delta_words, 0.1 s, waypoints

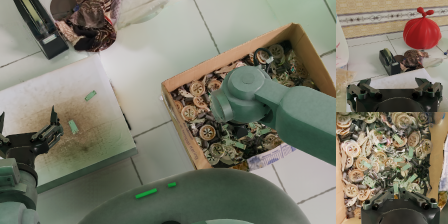R 137 1192 212, 0 100 -1, 41 -1 -91, 10. L -276 1034 214, -9 61 79, 99 -1 13, 97. Camera 1272, 0 98 20, 100 0 0

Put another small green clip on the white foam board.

R left 84 up 80 away 11 tipaway 1 ccw 7 close 10
